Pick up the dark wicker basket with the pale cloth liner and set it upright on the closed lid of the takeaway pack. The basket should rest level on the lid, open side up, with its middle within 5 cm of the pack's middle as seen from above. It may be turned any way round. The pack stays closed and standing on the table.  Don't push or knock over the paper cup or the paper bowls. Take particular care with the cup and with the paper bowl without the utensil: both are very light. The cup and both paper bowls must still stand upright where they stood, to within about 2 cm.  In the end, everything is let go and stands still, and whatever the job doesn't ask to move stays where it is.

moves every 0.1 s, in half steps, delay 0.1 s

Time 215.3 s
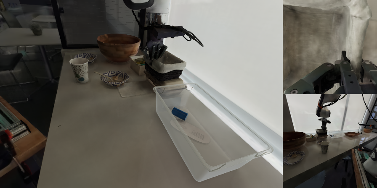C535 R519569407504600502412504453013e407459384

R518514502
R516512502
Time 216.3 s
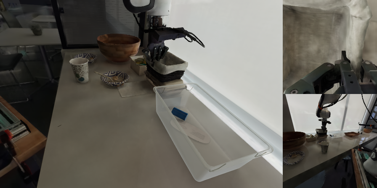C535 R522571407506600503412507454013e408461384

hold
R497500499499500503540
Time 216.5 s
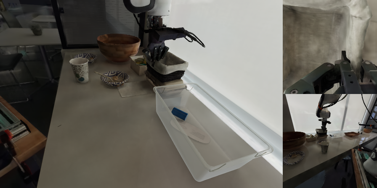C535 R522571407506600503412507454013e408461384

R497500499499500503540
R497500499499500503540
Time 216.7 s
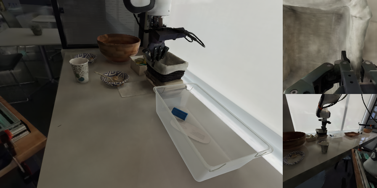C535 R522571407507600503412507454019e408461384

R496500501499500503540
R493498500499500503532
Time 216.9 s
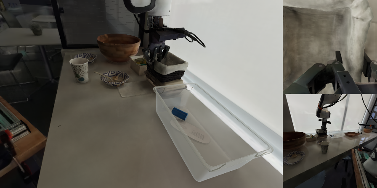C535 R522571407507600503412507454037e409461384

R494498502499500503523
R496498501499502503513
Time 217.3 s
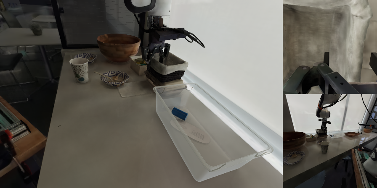C535 R522571407505600503412506453064e409461384

hold
hold
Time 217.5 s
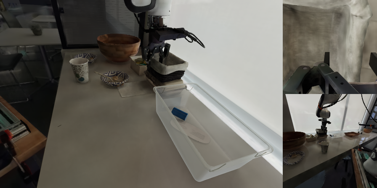C535 R522571407505600503412506453064e409461384

hold
hold
hold
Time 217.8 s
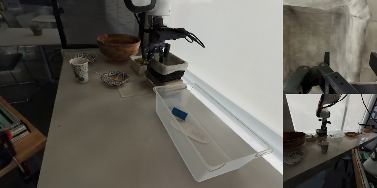C535 R522571407505600503411506454064e409461384

hold
R497486499
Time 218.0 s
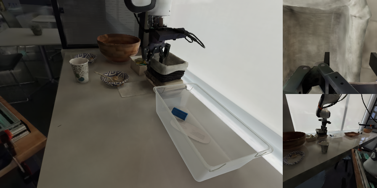C535 R522571407505600503411506454064e409461384

R496470498
R495444496
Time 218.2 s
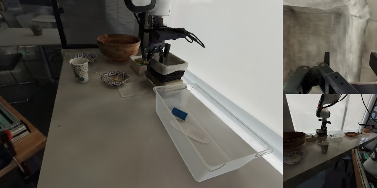C535 R522571407505600503411506454064e409461384

R491420494
R483394490
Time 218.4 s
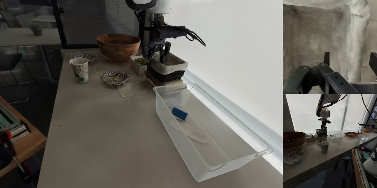C535 R522568407505600503411506454064e408460383

R475378488
R461380485
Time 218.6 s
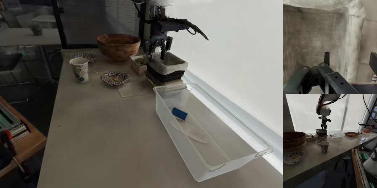C535 R523561407505600503411506454064e407457382

R452390482
R442412479
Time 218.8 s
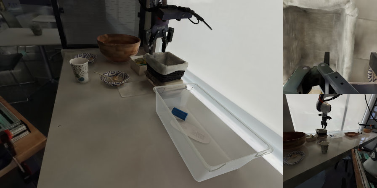C535 R522551406506600503411506454064e405453380

R438430477500498500500
R439450478
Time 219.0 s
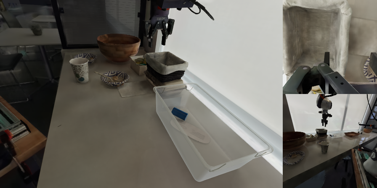C535 R520544405506600503411507454064e402449378

R443462480
R451480485
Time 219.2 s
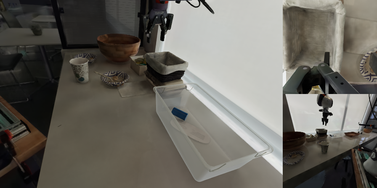C535 R518540404507600502412507454064e400446377

R461492488
R467500491
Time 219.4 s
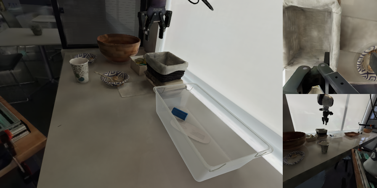C535 R516538403506600503412507454064e398444376

R473502492
R477502494
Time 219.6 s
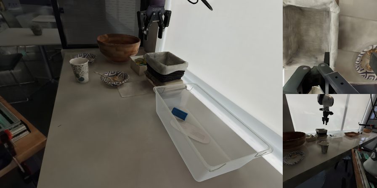C535 R516538403506600503412507454064e397444376

R481500496
R488498496
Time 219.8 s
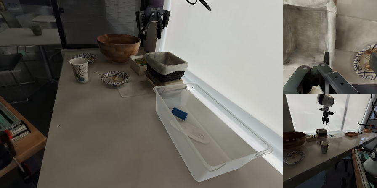C535 R514538403505600502412506454064e396443375

R495500496
hold
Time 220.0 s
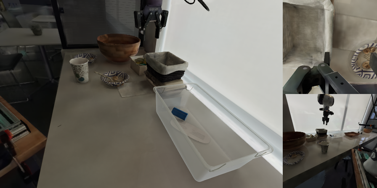C535 R512538402505600503412505453064e395442375

R506502498
R506502501
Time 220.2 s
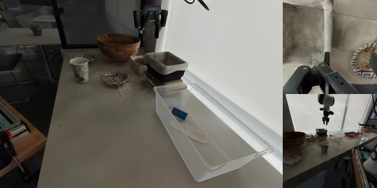C535 R512538402505600503412506454064e395441374

R507502503
R505502504
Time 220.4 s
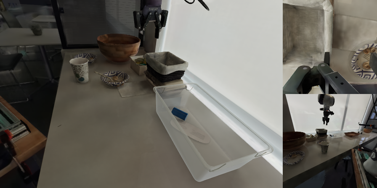C535 R512538402506600503412506454064e395441374

R504502502
R504502502
R506502501
R506502501
R506502501
R506502501
R506502501
R506502501
R506500501
R506500501
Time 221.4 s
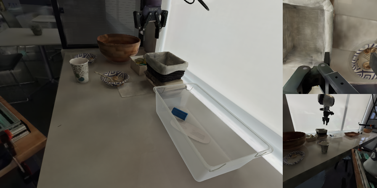C535 R512538402506600503412507454064e395441375

R504498502
hold
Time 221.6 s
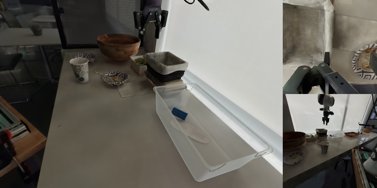C535 R512538402506600503412507454064e395441375

hold
hold
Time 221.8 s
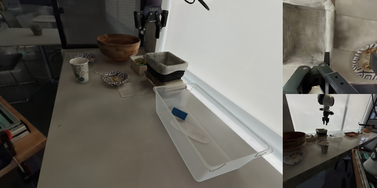C535 R513538402506600503412507453064e395442375

hold
hold
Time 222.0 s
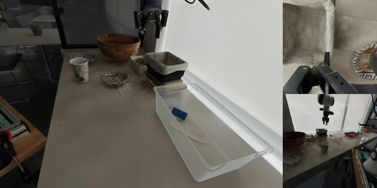C535 R513538402506600503412507453064e395442375

hold
hold
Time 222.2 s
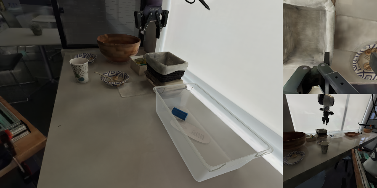C535 R513538402506600503412507454064e395442375

hold
hold
